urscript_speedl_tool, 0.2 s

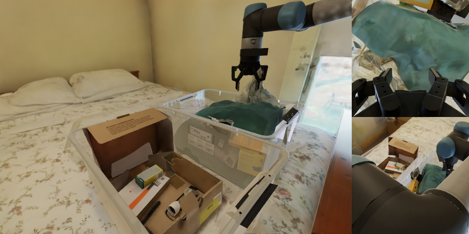R 300 193 714, 3 100 -6, -97 4 24, 63. Camera 453, -1 41 91, 100 2 0

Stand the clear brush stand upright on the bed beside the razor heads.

speedl(in_tool([0.146, 0.242, 0.025, -0.01, -0.04, -0.80]), a=5)
rq_move(67)
